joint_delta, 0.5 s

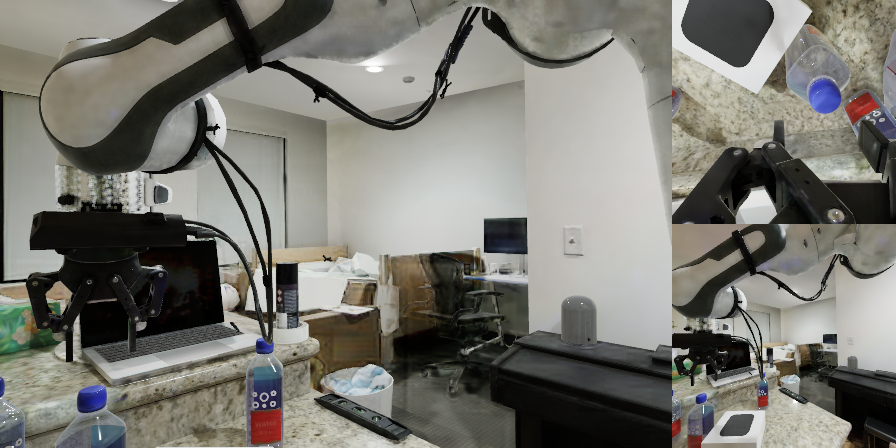R joints 8 7 19 -109 -11 124 46, 570 262 226, 18 -4 -98, 21 98 0, 60. Camera 23 399 365, 72 -70 1, -70 -72 -1

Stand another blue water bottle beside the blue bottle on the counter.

R509524502508488507527499
